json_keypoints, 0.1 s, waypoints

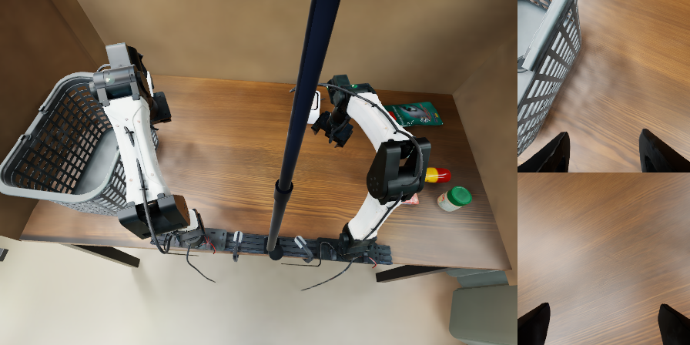R 355 -168 153, 16 2 -99, -49 -87 -10, 78. L 245 352 327, 42 18 -89, 40 -92 0, 46. Camera -188 46 881, 47 2 -88, 8 -100 2
{"right": {"points": [335.6, -170.7, 271.0, 378.8, -125.6, 157.4, 331.2, -210.3, 147.7]}, "left": {"points": [194.0, 329.8, 433.1, 257.9, 321.5, 326.6, 231.4, 382.1, 326.5]}}

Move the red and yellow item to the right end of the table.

{"right": {"points": [345.5, -144.5, 253.2, 382.0, -95.7, 138.8, 339.4, -183.4, 129.7]}, "left": {"points": [194.0, 329.7, 433.7, 257.5, 321.4, 327.1, 231.6, 381.6, 327.1]}}
